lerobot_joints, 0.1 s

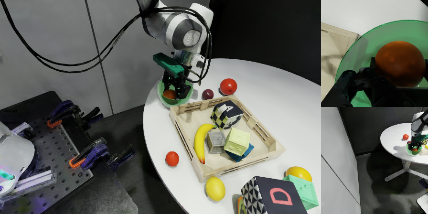R joints -15 42 9 -108 -7 134 8, 551 -62 37, -26 4 -96, 17 98 0, 70. Camera 152 -399 500, 50 49 -71, 73 -68 5
{"j1.pos": -15.2, "j2.pos": 42.0, "j3.pos": 8.6, "j4.pos": -107.5, "j5.pos": -7.5, "j6.pos": 134.2, "j7.pos": 7.9, "grip.pos": 79}

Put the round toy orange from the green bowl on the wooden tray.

{"j1.pos": -15.2, "j2.pos": 41.9, "j3.pos": 8.6, "j4.pos": -107.3, "j5.pos": -7.4, "j6.pos": 133.9, "j7.pos": 7.9, "grip.pos": 33}
